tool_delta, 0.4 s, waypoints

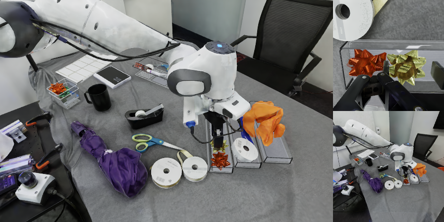R 138 567 455, 7 100 -2, 11 1 99, 65. Camera 614, -4 68 74, 100 6 0

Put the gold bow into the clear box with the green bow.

R492502516499497500499
